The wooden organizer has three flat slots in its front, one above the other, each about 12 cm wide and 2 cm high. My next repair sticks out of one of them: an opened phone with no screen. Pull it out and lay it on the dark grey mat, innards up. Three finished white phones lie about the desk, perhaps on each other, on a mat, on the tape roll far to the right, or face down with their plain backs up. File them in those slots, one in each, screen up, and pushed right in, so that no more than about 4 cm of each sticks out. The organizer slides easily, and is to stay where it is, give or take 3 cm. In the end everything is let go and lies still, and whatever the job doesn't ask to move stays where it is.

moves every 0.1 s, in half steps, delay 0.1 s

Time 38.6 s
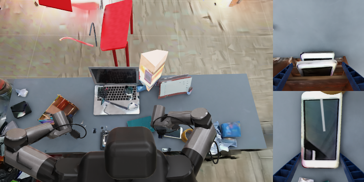C567 R546837325524597497486500401082e577726310 L382829330475595517445500416101e375714282

hold
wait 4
R488490501 L508490495
R478482502 L517482489
R463456511500508500490 L545468488502508500500
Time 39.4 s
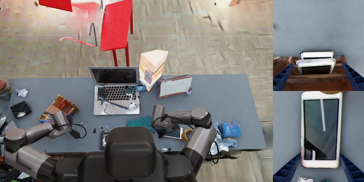C567 R546836324524597497486500401082e577725310 L382828329474595516446500416101e375713282

R457436517500518500490 L565458485502514500500
R445442534502536502490 L599456492500530498500
R441456541502552502490 L619456497500542500500
R438462545502560500490e452482528 L630458500500548498500
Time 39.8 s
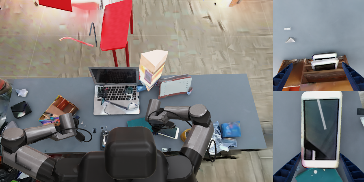C567 R537826328523597491466499406082e573722313 L397819327476595521434500425101e375711283

R438462543502560500490e450478528 L633460497498548498500
R440460547504558500490 L631460496500548498500e529522540
R442460546502560500490 L633460497500548498500e537522545
R438462543502560500490 L631458498500546498500
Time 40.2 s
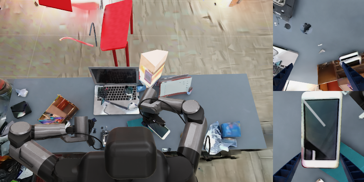C567 R525819335517597482428500431082e563719318 L423811326485595527412499452101e380713291

R439462541502560500490e448478518 L632456501500548498500
R439462541500558500490e449474516 L631456498500548498500
R444462548502558498490 L633456499500548498500
R443462542502560500490 L631456498500546498500e589474571
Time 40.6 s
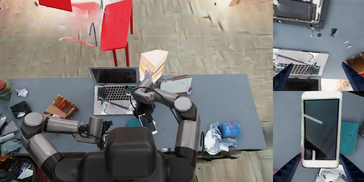C567 R513811343508597477405500469082e554716321 L449802326495595530401499484101e392715303

R439460539500560502490 L631456498500546498500e595460568
R445464536500554500490 L614460501502544500500
R449468532502546500490e459478507 L602466498502538500500
R460474525500536500490e467478505 L582472499500530500500
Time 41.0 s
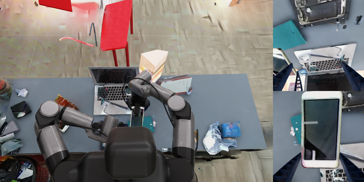C567 R503805350499597476400501506082e547715322 L471795326504595530401500513101e407711314

R472480526502530498490 L568478497500524500500e558452523
R481486515500520500490 L546484500500516498500e547446518
R485490509500512502490 L526490502502510500500
R492494505500506500490 L510498499
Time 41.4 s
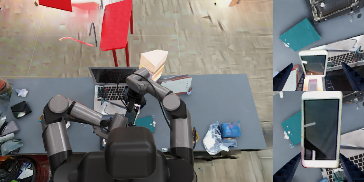C567 R497801354493597477404500529082e541712322 L485790326510595529405501530101e419703318

R494496502 L504502496
R496498498
Le504492500
L500502496e504492500
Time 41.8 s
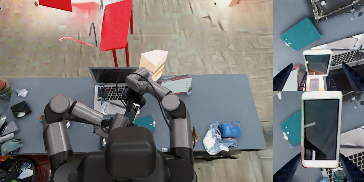C567 R496801355493597477405500531082e541712322 L486789326510595530405500531101e420702319

hold
hold
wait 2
L502520504
L505534510
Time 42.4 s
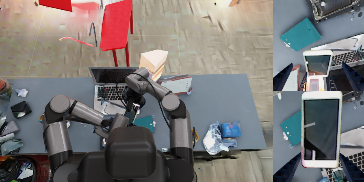C567 R496801355493597477405500531082e541712322 L486790326510595529405500531101e420702319

L503536510
L502518504e514490503
L502516504e514484503
L501516510502502502500
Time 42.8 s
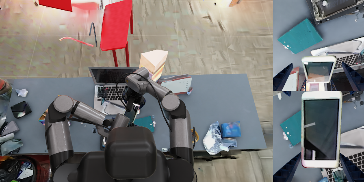C567 R496801355493597477405500531082e541712322 L487796327510595529405501531101e422704319

L501518508
L502514506
L500512504
L500510504
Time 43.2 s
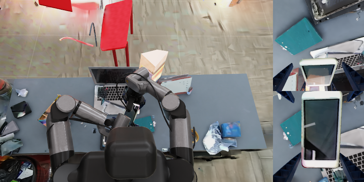C567 R496801355493597477405500531082e541712322 L487798328509595529405500532101e424704319

L502512504
L502512504
L502510502
L500504502500502500460
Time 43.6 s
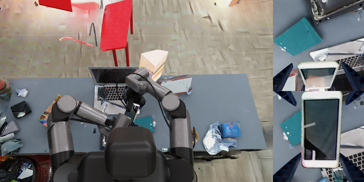C567 R496801355493597477405500531082e541712322 L487801329509595529405500532101e424705319

L500502500500502500460
L500500502500500500460
L502500500500500500460
L502500500500500500460
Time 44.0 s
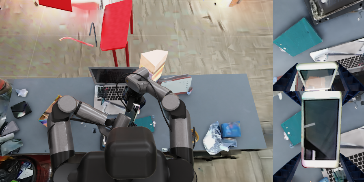C567 R496801355493597477405501531082e541712322 L487801329509595529405499532078e424706319

L502500500500500498460
hold
Le504492500
Le504492500
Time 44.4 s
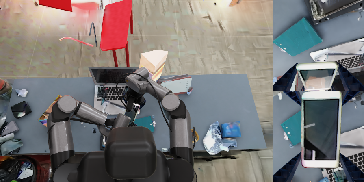C567 R496801355493597477405501531082e541712322 L487801329510595529405500532078e424706319

hold
hold
hold
R498500500500500500519
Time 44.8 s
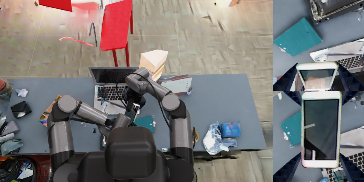C567 R496801355493597477405501531082e541712322 L487801329510595529405500532078e424705319

R498500502500500500519
R500500500500500500516
R506500498 L496498504
R506500500 L496500504
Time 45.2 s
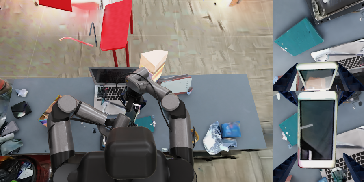C567 R495801355492597477405500531100e540712322 L488801329511595529405501532078e424705319

R504502500 L496500502
hold
R504482502
R503462508
